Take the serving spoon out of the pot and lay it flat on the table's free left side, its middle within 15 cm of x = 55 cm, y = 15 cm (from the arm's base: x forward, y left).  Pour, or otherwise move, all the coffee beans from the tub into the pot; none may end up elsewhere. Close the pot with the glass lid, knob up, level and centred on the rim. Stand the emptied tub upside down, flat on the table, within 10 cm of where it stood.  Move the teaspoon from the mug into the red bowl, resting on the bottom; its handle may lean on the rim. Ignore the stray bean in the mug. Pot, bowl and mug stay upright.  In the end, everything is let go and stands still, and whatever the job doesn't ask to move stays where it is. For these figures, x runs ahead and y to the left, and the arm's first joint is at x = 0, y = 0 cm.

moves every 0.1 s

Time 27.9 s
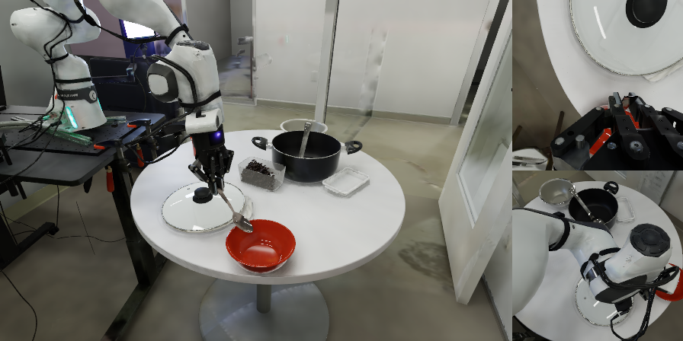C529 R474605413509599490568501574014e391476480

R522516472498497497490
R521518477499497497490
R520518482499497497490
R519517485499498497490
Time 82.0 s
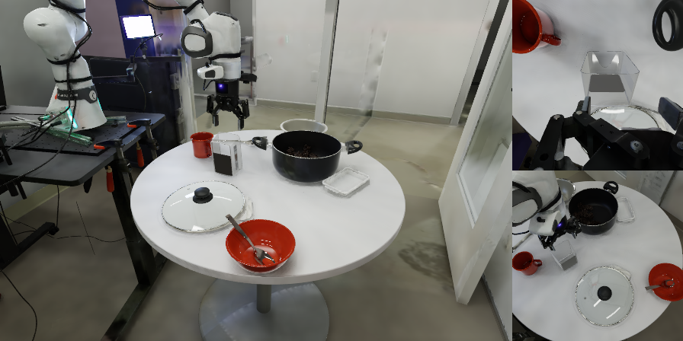C529 R475594491499600500590501457085e391453522

R481500484523499489500
R483500484523499489500
R484501484523499488500
R483502485524498489500
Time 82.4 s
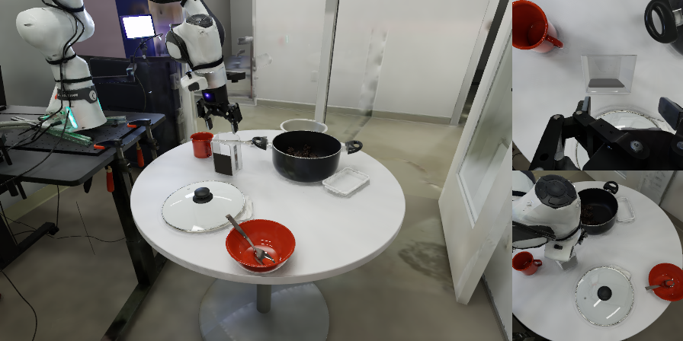C529 R472593484512596524590499456085e387452510

R484507490524498490500
R488510493524498490500
R496519499525498490500
R501528503525499489500
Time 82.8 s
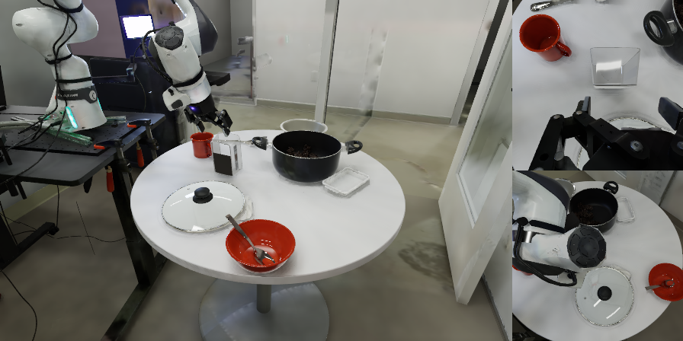C529 R467593481523586546590499457085e384454500

R505538506525499489500
R506543507525499490500
R507536506519499493500
R507534505517499494500
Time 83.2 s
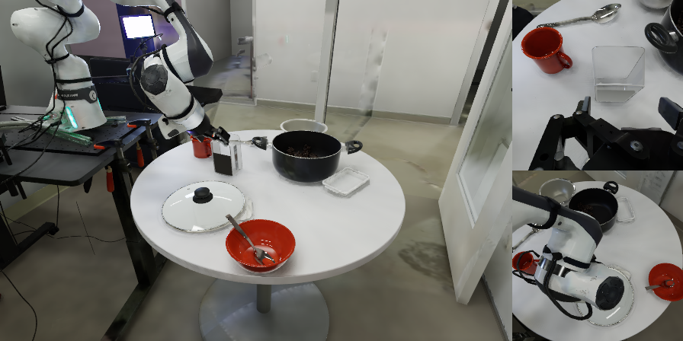C529 R467602482530572563591499457085e387463488

R508529506516500494500
R507526506515500494500e509539469
R505523505513500495500
R504522504512500496500
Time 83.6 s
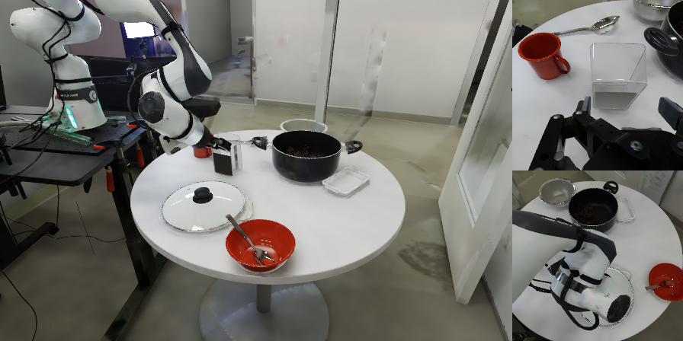C529 R468606482534562571591499458085e388471481

R503520504511500496500
R503520504510500497500
R503520505510500497500
R502521505510500497500
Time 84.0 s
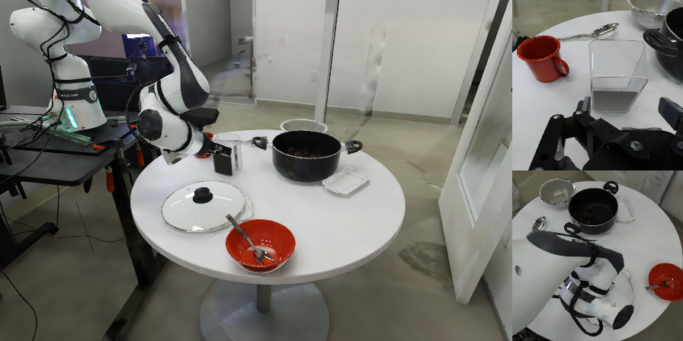C529 R468609483536554576591499458085e388476476

R501519505508501498500
R501517504506501499500
R500513505505500499500
R500510505504500500500
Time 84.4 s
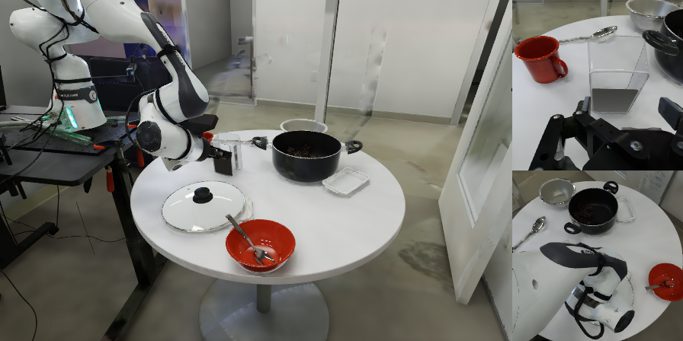C529 R469611483537551578591499458085e389480474

R500509505503500500500
R499510505
R499510504
R499508503
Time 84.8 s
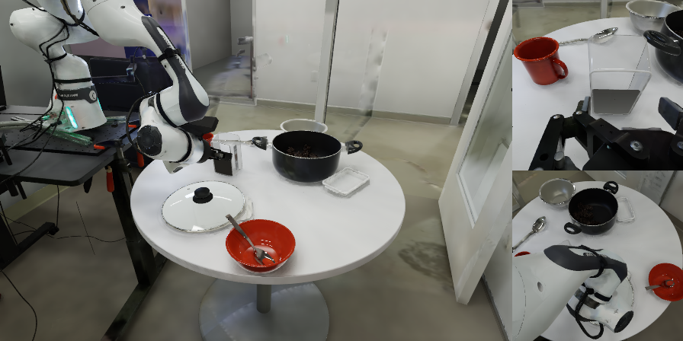C529 R469613484537549579591500458085e389482473

R499505501
hold
hold
R499498499
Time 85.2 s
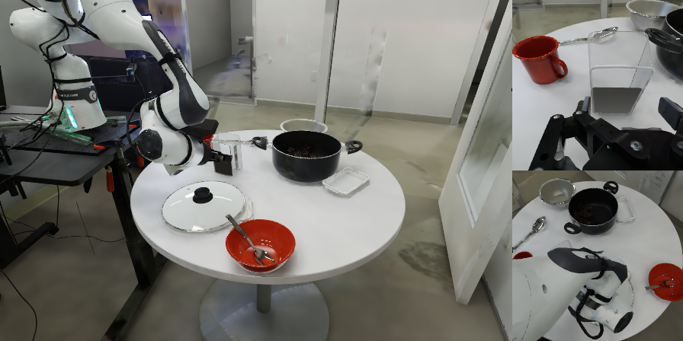C529 R469614484537548579591500457085e390483473

hold
hold
R499499501
R499498500
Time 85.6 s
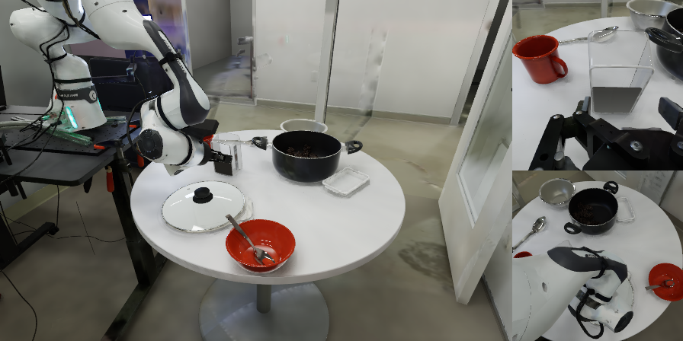C529 R469614484537548579591500458085e390483473

R499498500
R499498500
R499498500
R499498500
R499498500
R498499501
R498499501
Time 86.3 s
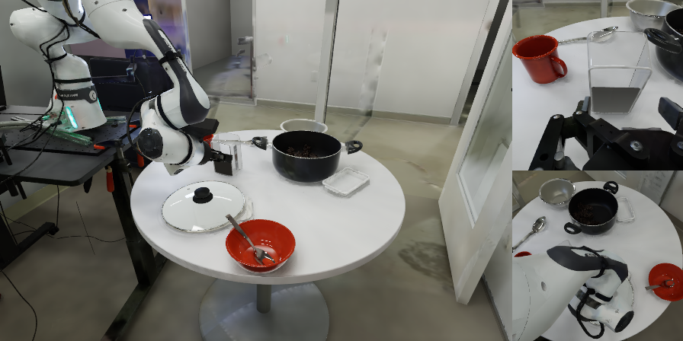C529 R469613484537549579591500458085e390483473

R498500501
R498500501
R498500501
hold
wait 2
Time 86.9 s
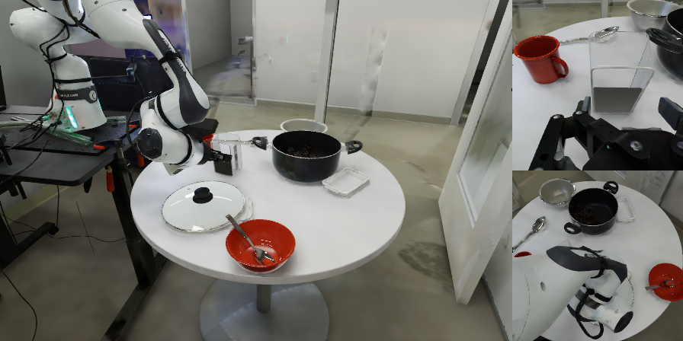C529 R469613484537549579591500458085e390483473

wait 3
R502502505
R504504509
R505505512500501500500
R506506512
R506507511
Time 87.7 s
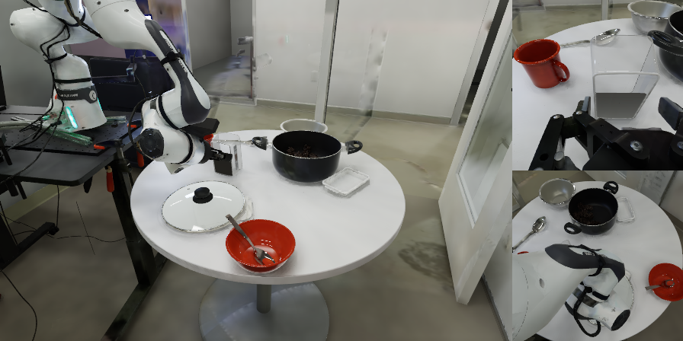C529 R469614487537548580591501458085e390482474

R506508509
R507509509498502500500
R507509508
R506508506
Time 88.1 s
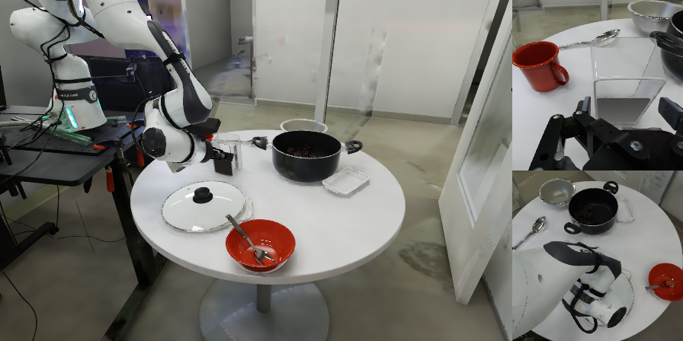C529 R470614489537548580590502457085e391482475

R505507503
R504506501
R504506500
R503505500
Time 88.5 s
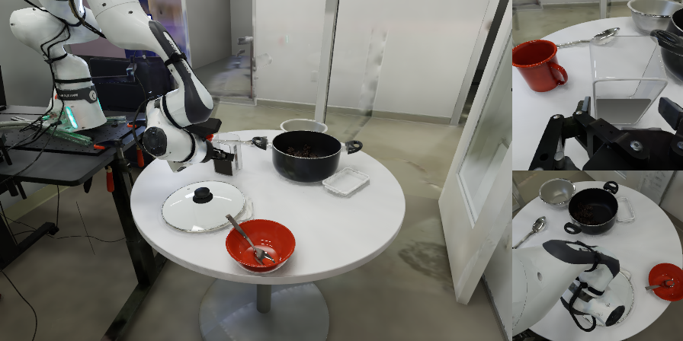C529 R470615490538549579590501456085e391482475

R503504500
R502503500
R501502500
R500502500
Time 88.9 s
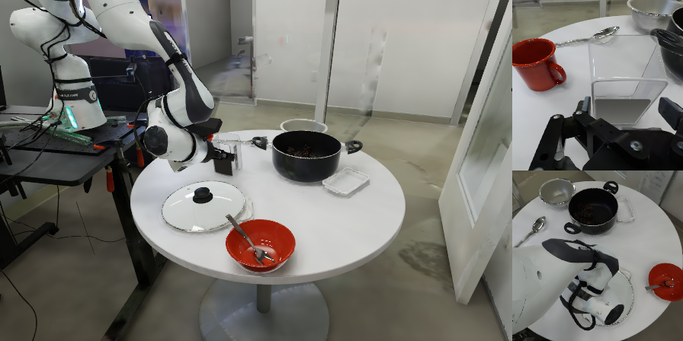C529 R471616490538549578590501456085e392482475

R500502499
hold
hold
hold
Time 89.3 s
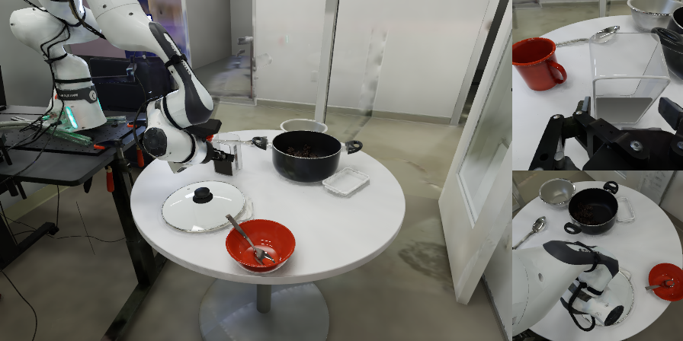C529 R470616490538549578590501456085e391483475

R502500499
hold
hold
hold
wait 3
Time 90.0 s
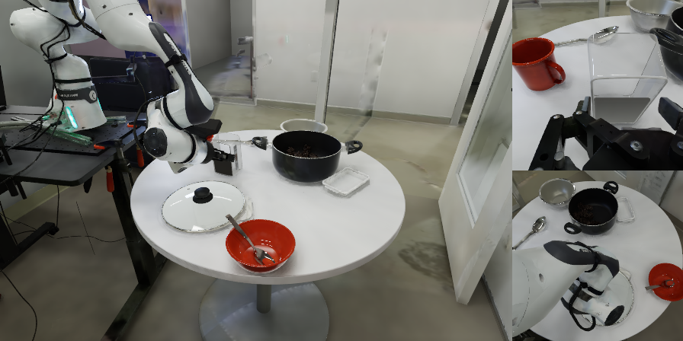C529 R471616490538549578590500456085e391483475

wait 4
R502502508
R504506515
R503506514
R502506510
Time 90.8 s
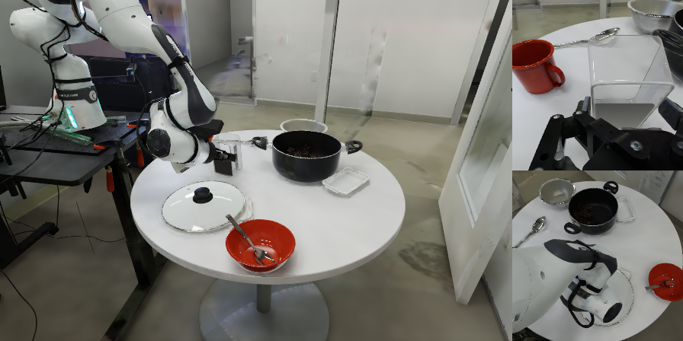C529 R472617493538548579590501456085e392484475

R500504505
R500502501
hold
hold
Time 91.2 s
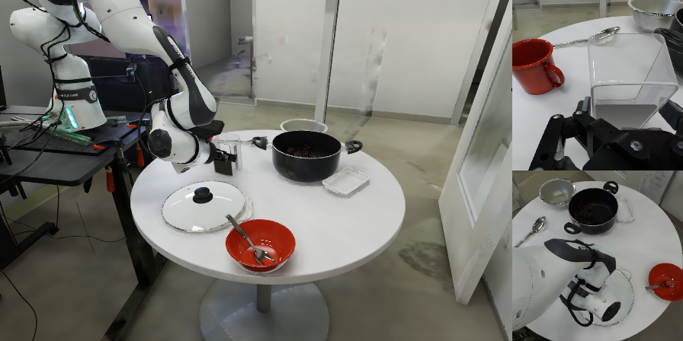C529 R472618493538548579590501456085e393484475

R499500501499500499460
R498500502499499500460
R498500502500499500460
R498500502500499500460
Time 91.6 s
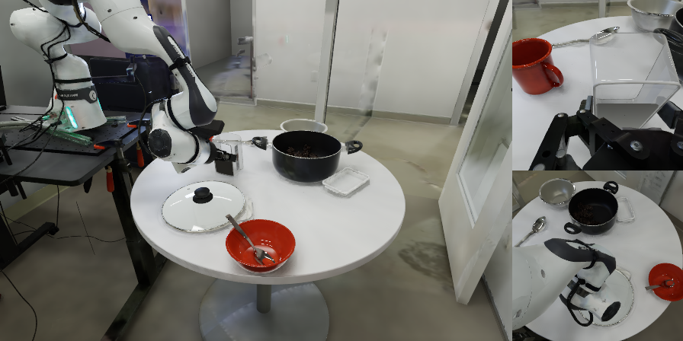C529 R473618493539548579590500456079e393484475

R498500501500499500460
R497500501500499500460
R497500501
R497500501
R497500501
R497500501
R498495501494499503490
R498490501489498505490
R499486500483493506490
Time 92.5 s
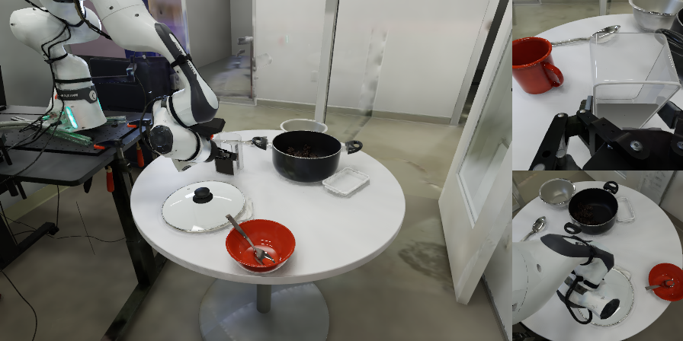C529 R473617494537552577590499457079e393482477

R500484498479489507490
R500484496479485506490
R500484494480482505490
R500486493482481505490
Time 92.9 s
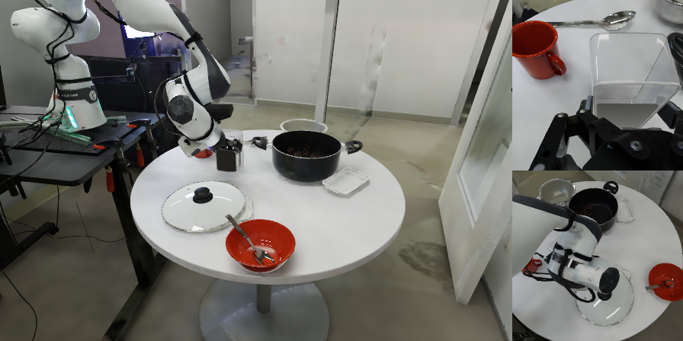C529 R474614495523568569596495474079e396475486

R500487491482481504490
R503489490482481504490
R505489490483481504490
R506489490483481504490
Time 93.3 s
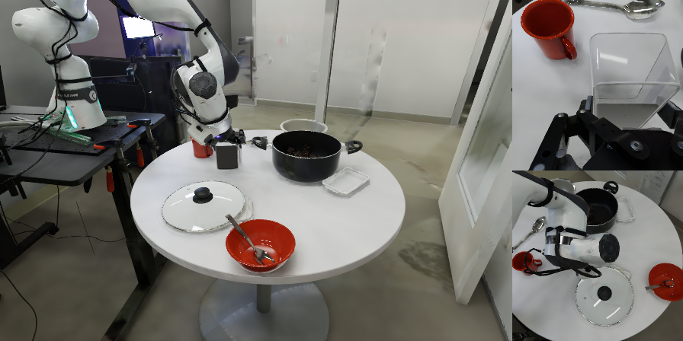C529 R474612494507580560600494496079e398471494

R507489490482481503490
R507489489482481503490
R508489488482481502490
R510491486482481500490
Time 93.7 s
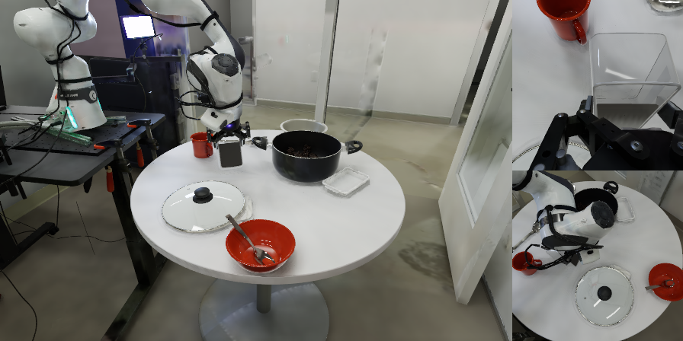C529 R477609493494590543598496522079e401469501

R512493483481482498490
R514496480481483496490
R516498479482483494490
R517499478482482493490
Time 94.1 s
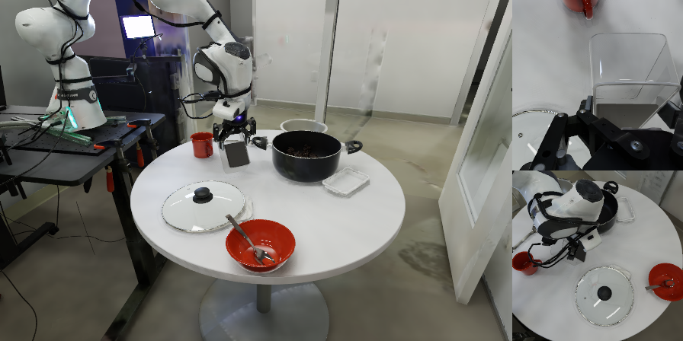C529 R481609490493596527593496537079e402469506

R516499477482481492490
R515500477482481492490
R514501478482481492490
R515502478482481491490
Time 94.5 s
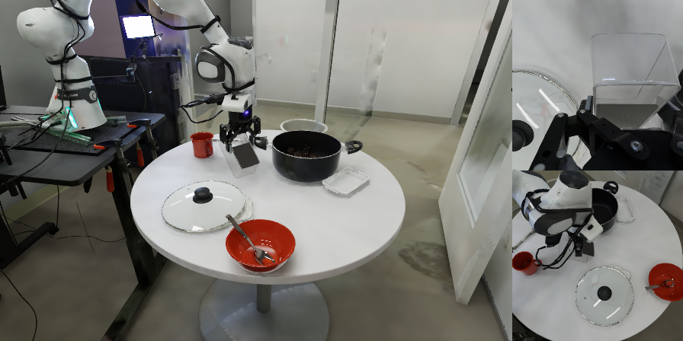C529 R487610484499600508583496555079e403469510

R516503478482482491490
R519506475482484489490
R522510472482485487490
R525514469482487485490
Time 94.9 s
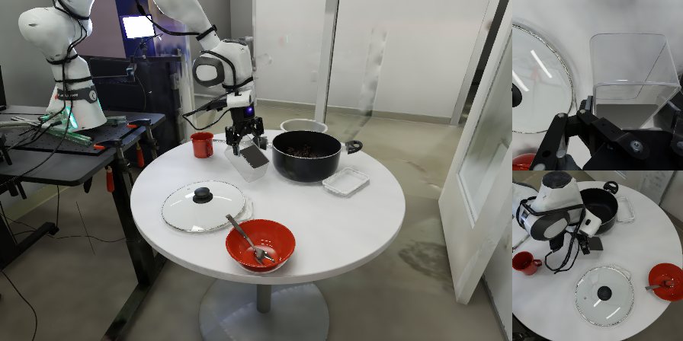C529 R493610478512599491573498568079e405470514

R527518467482488484490
R528519467483489484490
R527519470484490486490
R523516476487492489490
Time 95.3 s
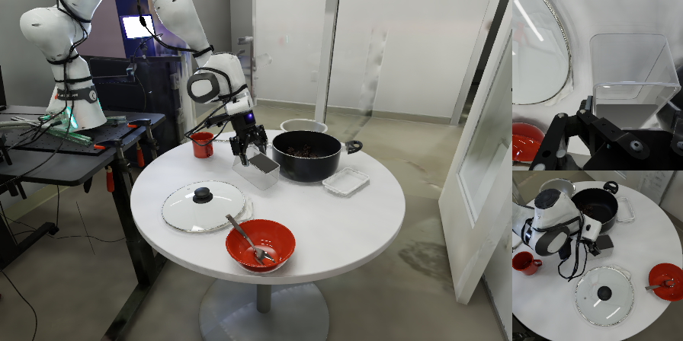C529 R500615470529593477566498575079e410477516

R520517482489493490490
R519516486491494491490
R517516488492494492490
R515515489494495494490
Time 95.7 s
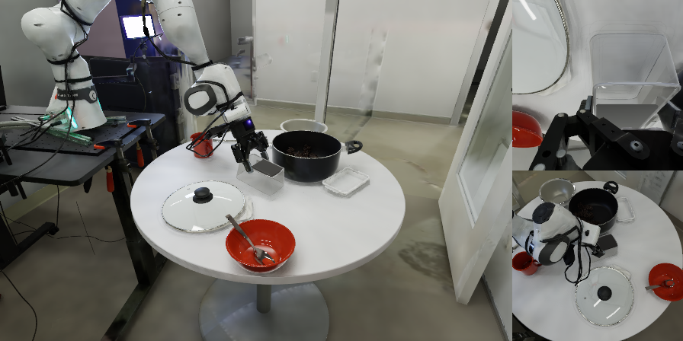C529 R503618467539587471561499579079e413484519

R513514491495496495490
R511513492495496495490
R510513493496497495490
R509514494496497496490
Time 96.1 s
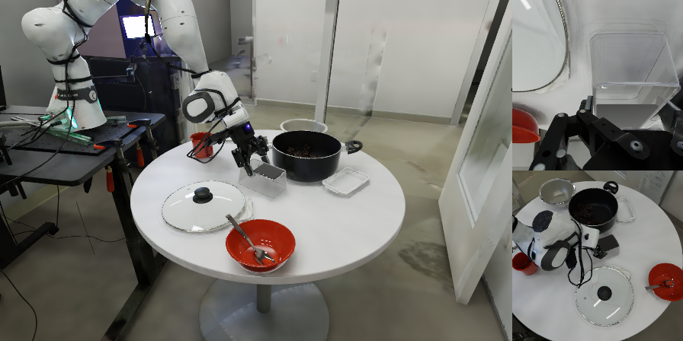C529 R504621466544584469559500581079e415488519

R509514495496497496490
R508511495497498497490
R508508496
R507506496
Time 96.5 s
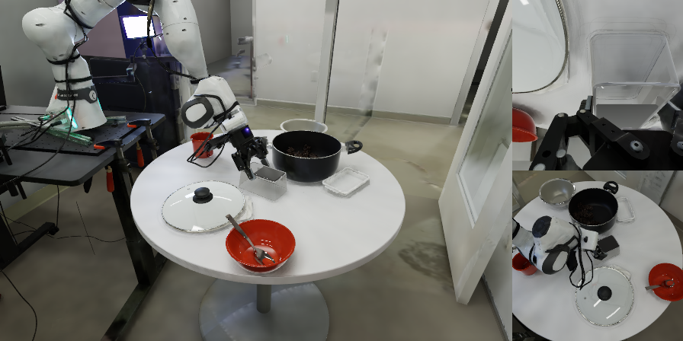C529 R504623465546583467557501582079e416492520

R507504496
R507503496
R506504497
R505504497
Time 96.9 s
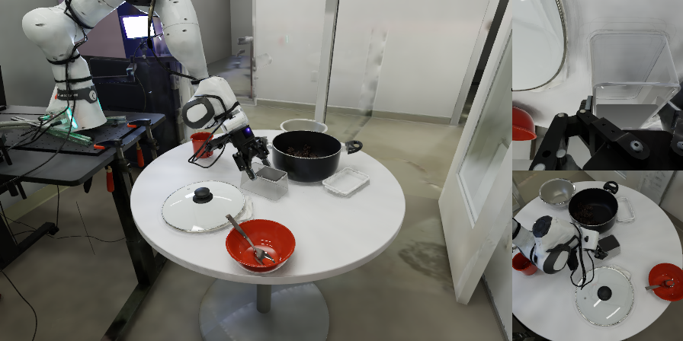C529 R505623465547582467557501582079e417493520

R503504498
R502503499
hold
hold
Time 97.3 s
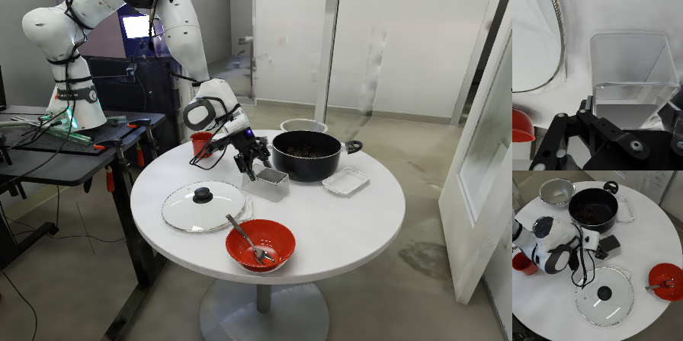C529 R506624465547582467557501582079e417494520

hold
hold
hold
hold
R499499500501500500514
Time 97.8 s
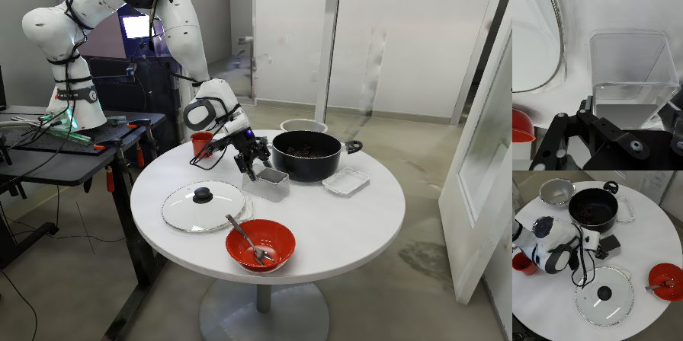C529 R506624464547582467557500582079e417494520

R499499500501500500506
R499499500501500500506
hold
R500499503
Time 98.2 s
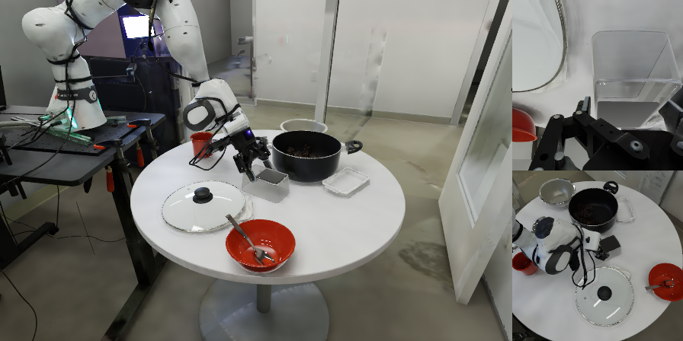C529 R506624464547582467558500582085e417494520

R500499503
R500499503
hold
hold
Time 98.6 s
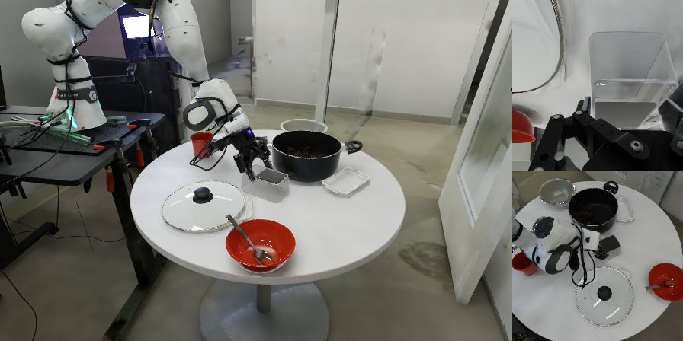C529 R506624464547582467557500582085e417494519

hold
hold
R492488504
R486475508
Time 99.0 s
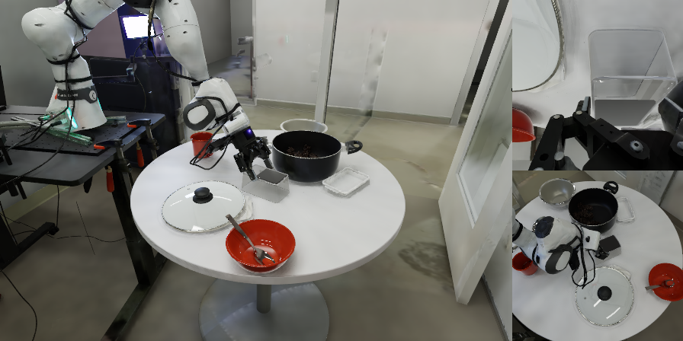C529 R506623464547582467558499582085e416492519

R481456510
R477441512
R466448502501499504500
R455462492502499506500
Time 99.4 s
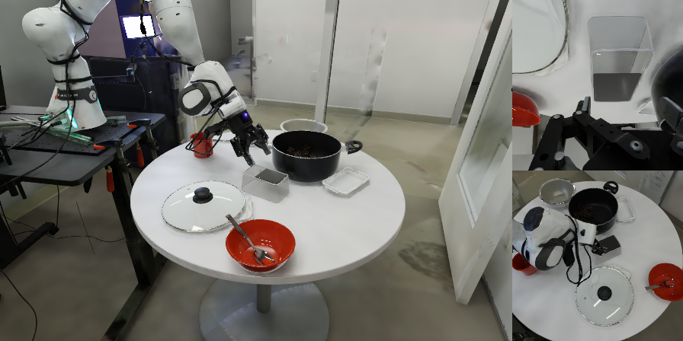C529 R503609466549581468558497582085e412481519

R450479485503500507500
R448492479504500507500
R449499478504500507500
R452502479504499507500
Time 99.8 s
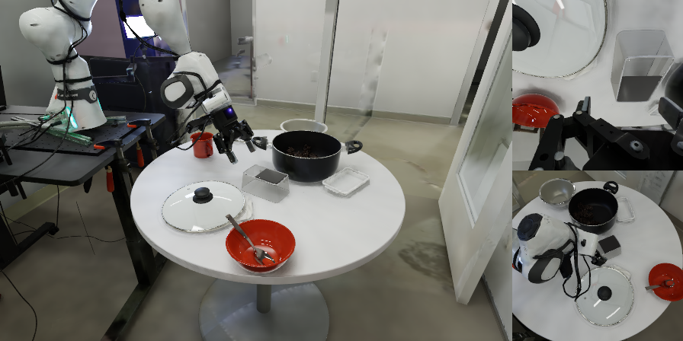C529 R490606459545585471558497581085e405471511

R453502479505499507500
R454502479505499507500
R455502479505500507500
R455501478505500507500
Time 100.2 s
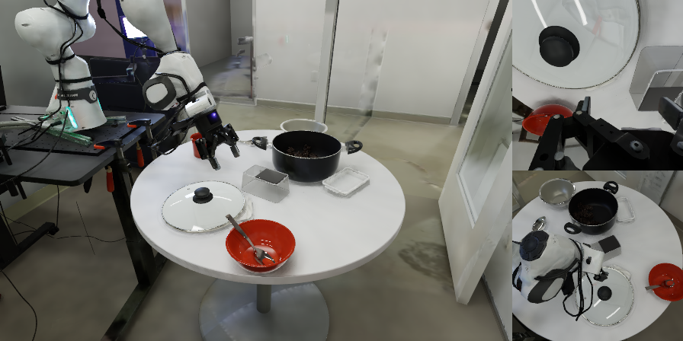C529 R478607452541588476558495581085e398467500

R456502479505500507500
R459502481504500507500
R467502486503500506500
R472502490503499505490
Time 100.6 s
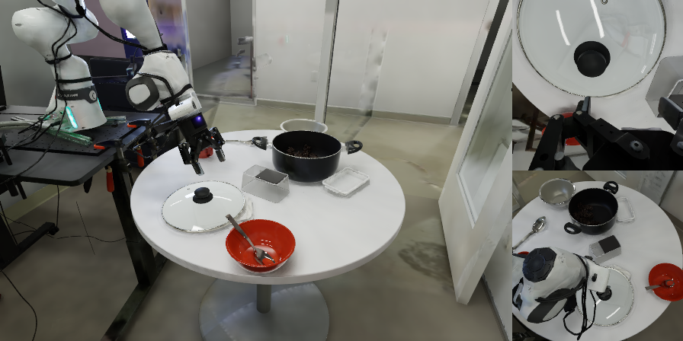C529 R468607445537590479559495581084e391465491

R476503494503499505490
R478503494502499505492
R479503493502500505500
R482503495502500504500
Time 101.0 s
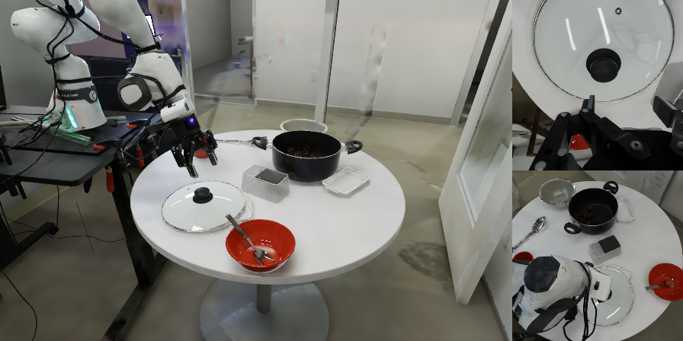C529 R463607443536591481559494581075e387464488

R484503496501500504500
R484503496501500504500
R484503496501500504500
R485503496502500504500
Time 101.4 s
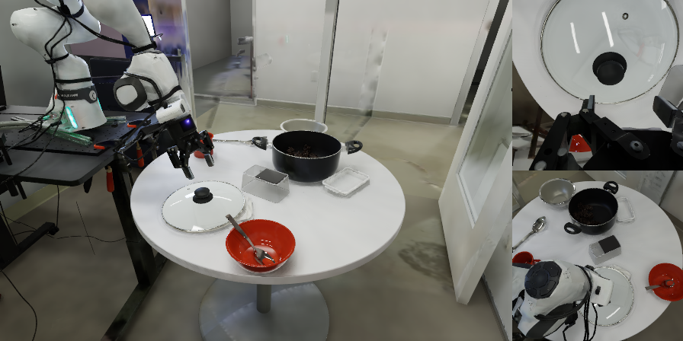C529 R460608442535592482559494580075e385463486

R487503497501500504500
R489502498501500503500
R491503500500499503500
R492503502501499503500
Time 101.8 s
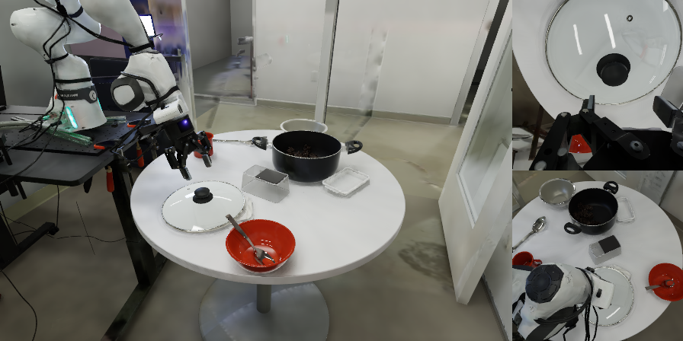C529 R459607441534592482559493581075e384463484

R493503502500500503500
R493503501500500503500
R494502500
R495501499
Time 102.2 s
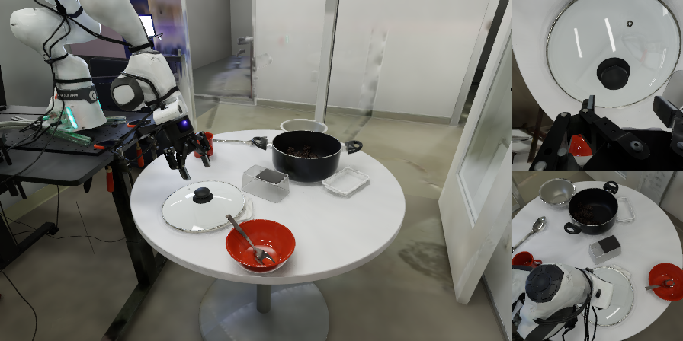C529 R458608441533593483559494581075e383463485

R497500499
R498500499
hold
hold
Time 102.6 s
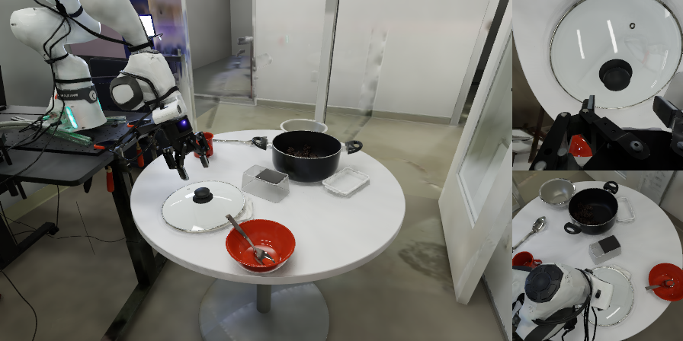C529 R457608441532593483558495581075e383462485

hold
hold
hold
hold
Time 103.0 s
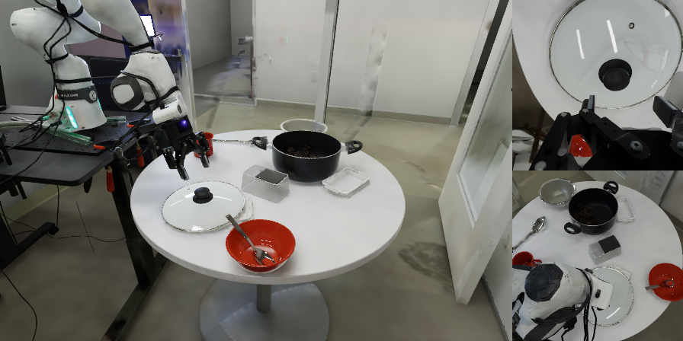C529 R457608441532593483559495581075e384462485

hold
R502512499
R503524498
R505536497
R509544496
